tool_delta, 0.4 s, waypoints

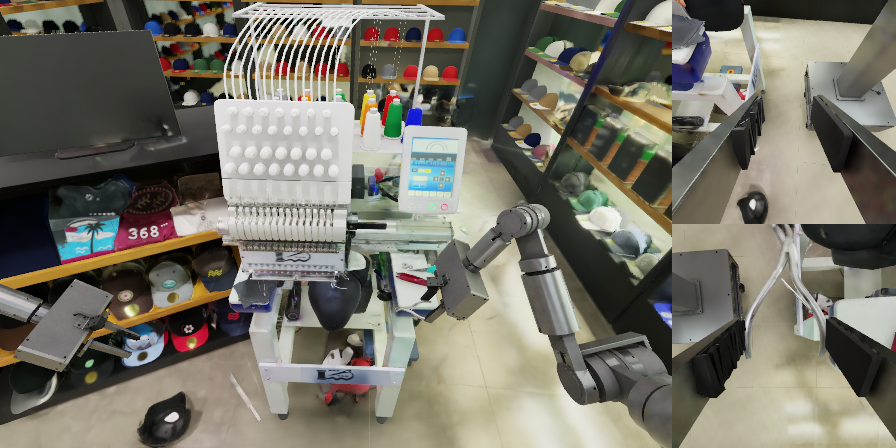R 234 660 487, -37 93 2, 7 0 100, 55. L -459 666 388, 74 67 0, 0 0 -100, 35. Base. Camera 766, 0 63 78, 100 -1 0

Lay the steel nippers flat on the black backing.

R504478486498501504459 L500500500500500500500 B500500500
